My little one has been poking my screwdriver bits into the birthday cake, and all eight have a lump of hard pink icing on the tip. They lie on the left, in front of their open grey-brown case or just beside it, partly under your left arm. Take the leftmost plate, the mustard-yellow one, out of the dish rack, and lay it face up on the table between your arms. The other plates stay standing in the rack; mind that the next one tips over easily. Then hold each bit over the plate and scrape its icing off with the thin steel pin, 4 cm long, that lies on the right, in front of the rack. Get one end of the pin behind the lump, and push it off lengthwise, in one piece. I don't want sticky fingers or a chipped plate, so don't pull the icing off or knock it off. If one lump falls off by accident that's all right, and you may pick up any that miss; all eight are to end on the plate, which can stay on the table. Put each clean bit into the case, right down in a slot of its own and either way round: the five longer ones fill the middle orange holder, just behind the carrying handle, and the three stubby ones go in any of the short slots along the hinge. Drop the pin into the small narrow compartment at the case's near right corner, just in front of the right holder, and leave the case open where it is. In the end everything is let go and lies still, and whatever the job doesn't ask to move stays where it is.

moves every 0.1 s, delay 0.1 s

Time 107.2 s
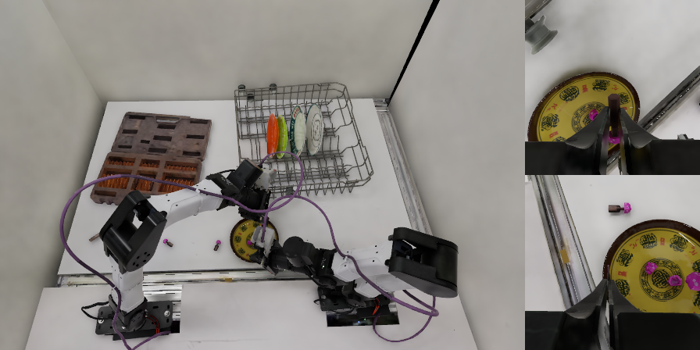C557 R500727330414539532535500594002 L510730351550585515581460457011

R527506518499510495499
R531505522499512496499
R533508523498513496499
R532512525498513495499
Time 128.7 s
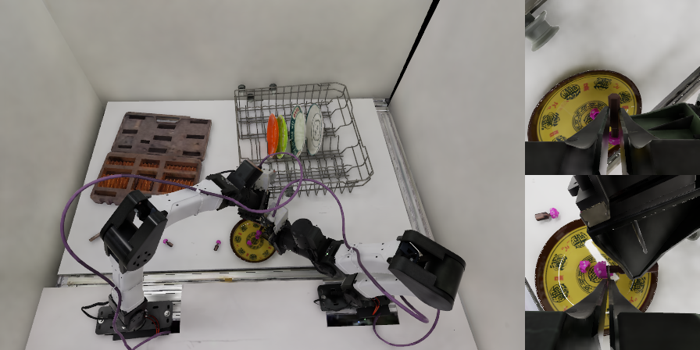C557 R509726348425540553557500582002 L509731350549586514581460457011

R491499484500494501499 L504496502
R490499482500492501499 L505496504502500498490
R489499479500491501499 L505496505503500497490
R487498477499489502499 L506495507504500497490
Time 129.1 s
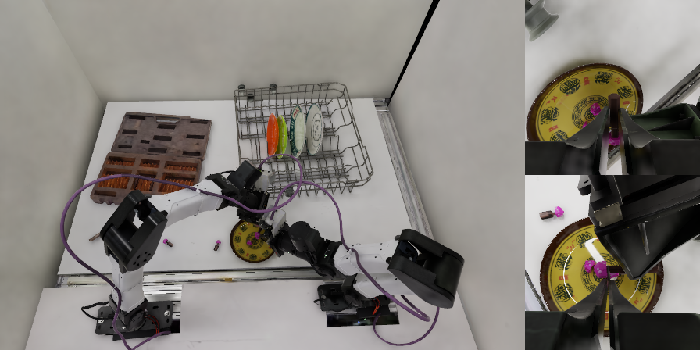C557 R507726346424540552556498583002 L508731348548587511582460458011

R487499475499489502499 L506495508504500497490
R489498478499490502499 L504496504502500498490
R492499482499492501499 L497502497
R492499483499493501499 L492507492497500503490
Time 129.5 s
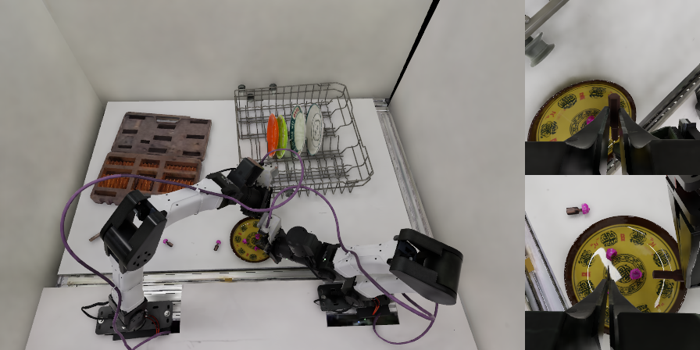C557 R504726340419540544547499588002 L512729353553583517579458455011

R493499483500493501499 L492507492496500504490
R493498483500493501499 L492507492496500504490
R495499488500495501499 L492507492497500504490
R496499489500496501499 L493506493497500503490
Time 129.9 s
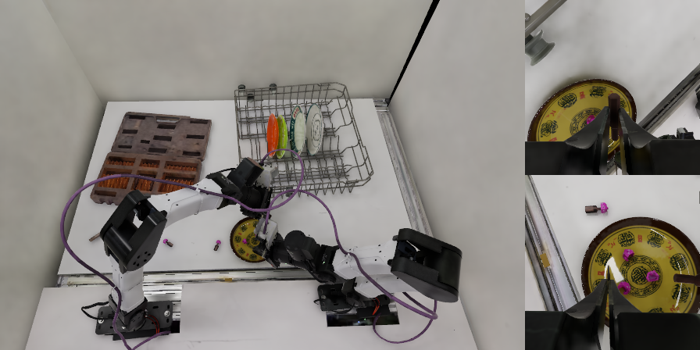C557 R502726335417540539542499591002 L512729352553583516579459455011

R496499490500496501499 L495505495
R496499489500496501499 L496504496
R496499489500496501499 L497503497
R496499489500496501499 L498502498
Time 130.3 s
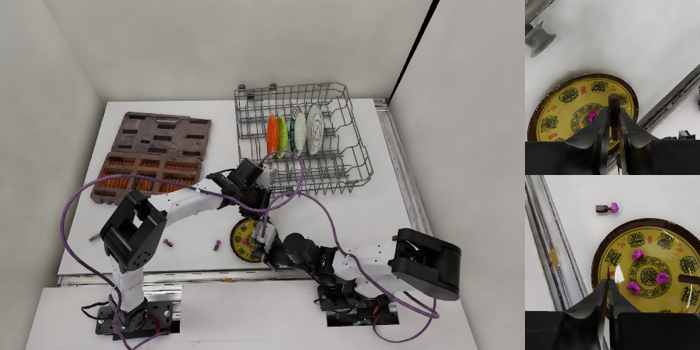C557 R501726332415540535538499593002 L510730351551585514580459456011

R497499489500496501499
R498499493
R499499496
R500499497
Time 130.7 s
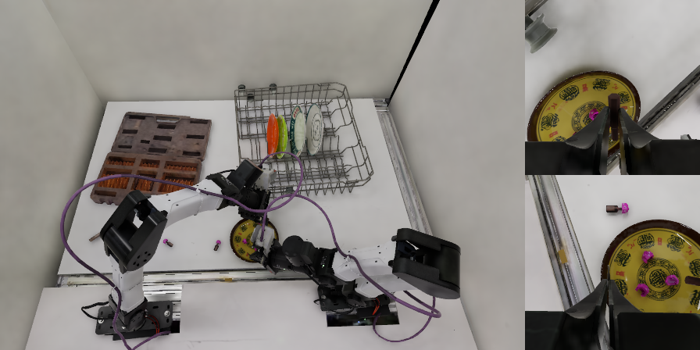C557 R500726330414540533535499594002 L510730350550585514580460457011

R499499497
R499499498
R500499498
R500499498
R500499498
R500499498
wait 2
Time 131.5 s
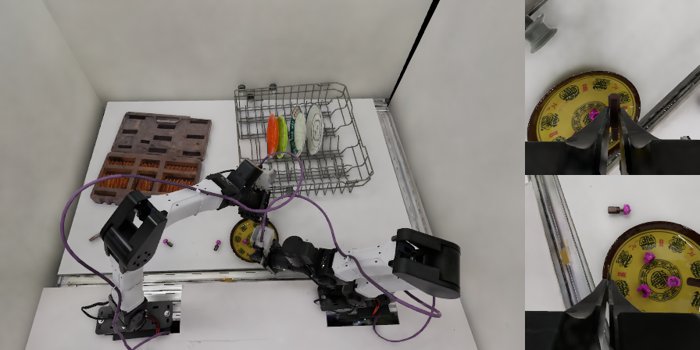C557 R499726330414539532535499594002 L510730350550585514580460457011

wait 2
R501501500
R501502500
R501502500
R506505503499502498499 L493494501501499502490
R511507506499504497499 L485489500501497505490
R517508511499507497499 L472478499502496508490
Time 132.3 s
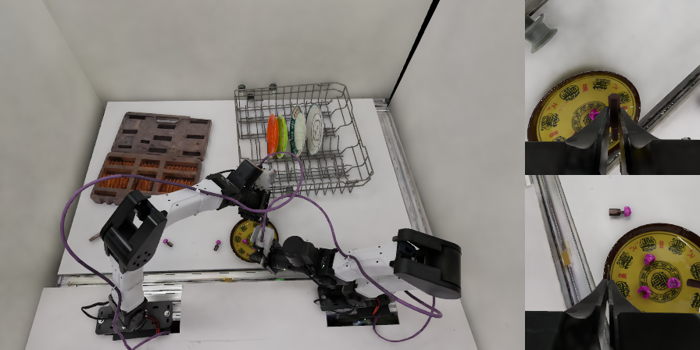C557 R499725330413538532534499594002 L510730350550585514581460457011

R523509514498509496499 L461469497502495510490
R526510518498510495499 L445473507503494512490
R526510518498511495499 L432481517504494513490
R526511517497510495499 L419495528504493515490
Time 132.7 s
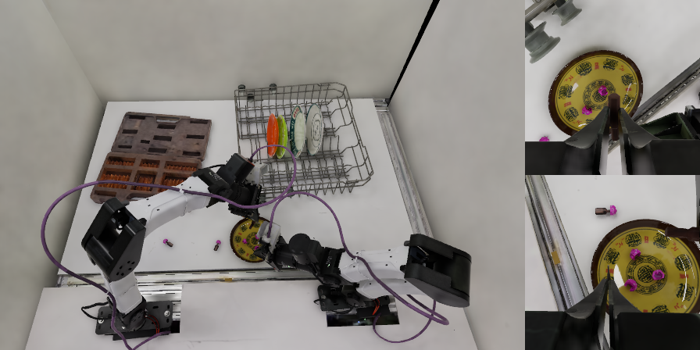C557 R503724334415536538541499591002 L501720351545587521585466460011

R526513516497510494499 L412506531503493517490
R524512515497509495499 L410511532502493518490
R521511512497508495499 L411510533502494517490
R515510508498506496499 L412508533503495516490
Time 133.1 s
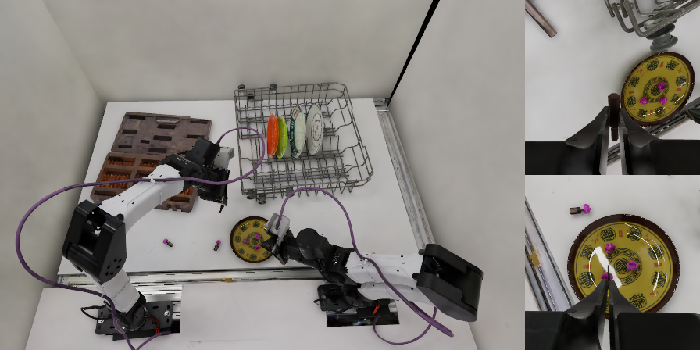C557 R509723340419536547550500587002 L473719365529591531594480472011

R511509506498504497499 L413505533503495516490
R508510504498503497499 L414503536504495516490
R508510503498503496499 L416502539504495516490
R506509501498502497499 L418502544505495515490
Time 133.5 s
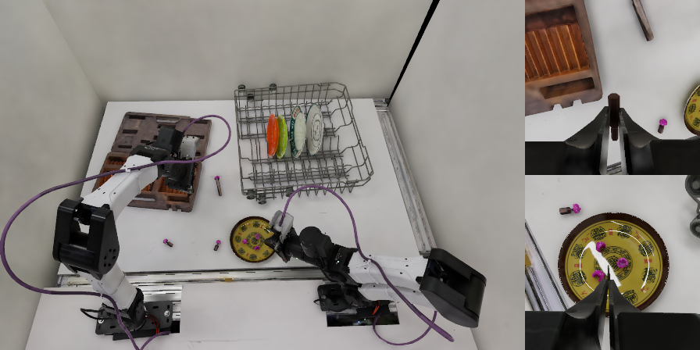C557 R511723341420536549552500585002 L449720374516592536598491481011

R506509501498502497499 L418505546505494514490
R506509501498502497499 L425511541504496511490
R505509501498502497499 L433514539504498508490
R505508501498502497499 L448519533503501505490
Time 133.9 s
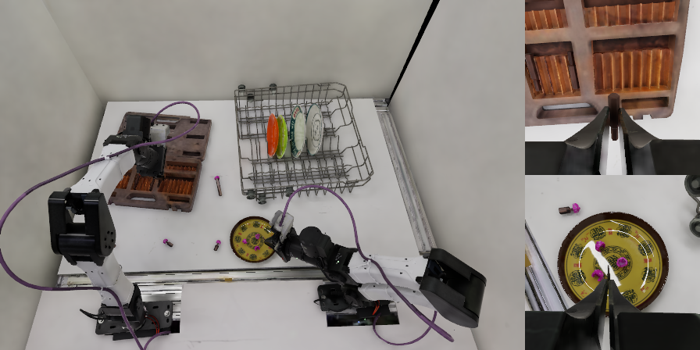C557 R511723341420536549552500585002 L425722386502591541600502491011

R505507501498502497499 L459522529503502504490
R504505501499501498499 L471522523502503502490
R502503500 L477520519501504501490
R501501500 L484515514500503500490
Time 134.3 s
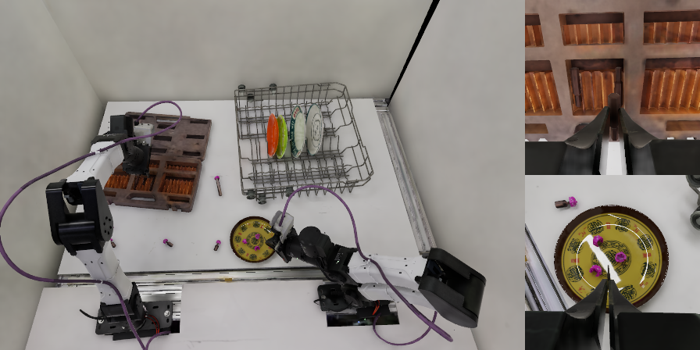C557 R512725341422539549553500585002 L411729392498591541600506494011

L489510510500502500490
L495505509
L498503509
L498503508
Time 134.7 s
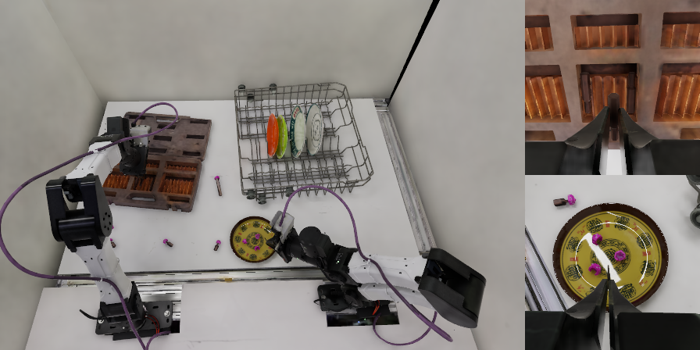C557 R512725341422539549553500585002 L409731392497591541600506494011

L498503508
L498503508
L499503507
L499502505
L499501502
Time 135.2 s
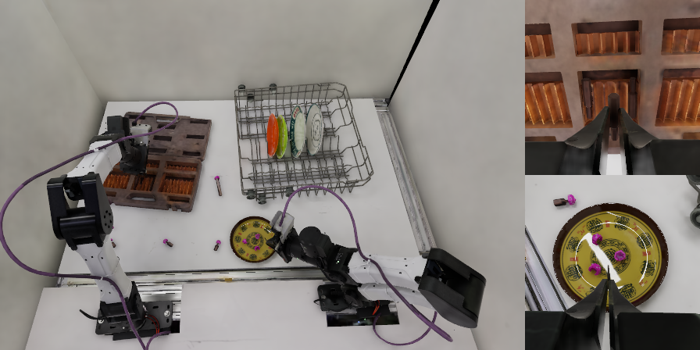C557 R512725341422539549553500585002 L409732394498591541600506492011

hold
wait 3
L498505501
L496510501
L495513502501500500490
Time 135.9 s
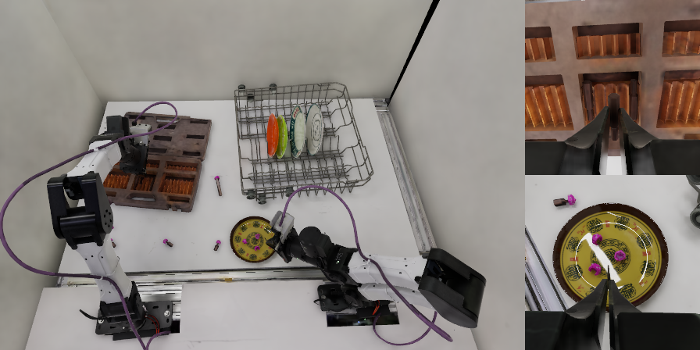C557 R512725341422539549553500585002 L408732395498591542599505492011

L496511500
L499512498
L501514494
L503517492497500500490
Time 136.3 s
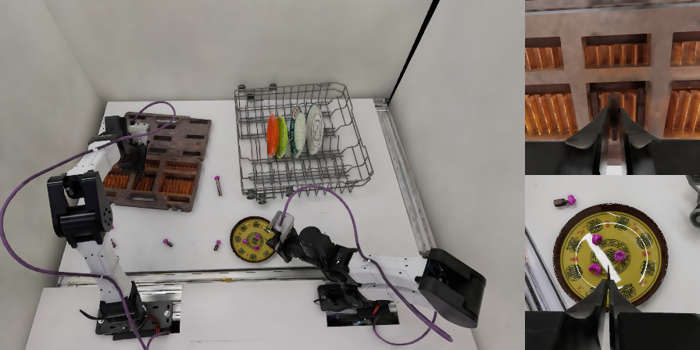C557 R512725341422539549553500585002 L407733397498589545599506492011

L503518490496499500490
L503518490496499500490
L503517489496499500490
L503516489496499500490
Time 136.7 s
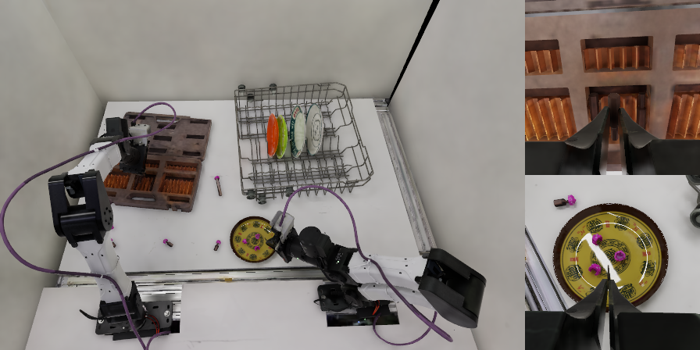C557 R512725341422539549553500585002 L407735397498589545599506492011

L503514489496499500490
L503513489496499500490
L503512488496499500490
L503512488496499500490
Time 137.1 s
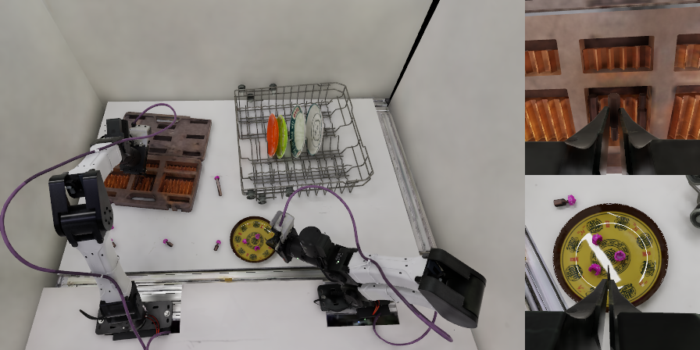C557 R512725341422539549553500585002 L407736397498589545599506492011

L503512488496499500490
L502509490497499500490
L501504495
hold
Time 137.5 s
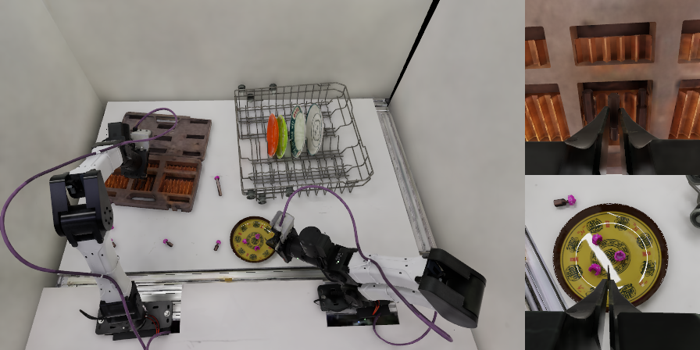C557 R512725341422539549553500585002 L407739394499591541600505492011

hold
L499499501
hold
hold
